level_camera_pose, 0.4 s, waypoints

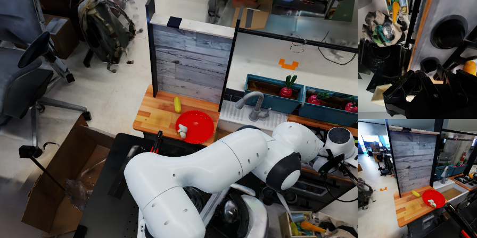R 719 1233 509, 48 88 3, 0 -3 100, 36. Camera 1265, 0 85 52, 100 0 0
R680808377548588503500497600036

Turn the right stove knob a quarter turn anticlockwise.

R680808377546587516468500595000
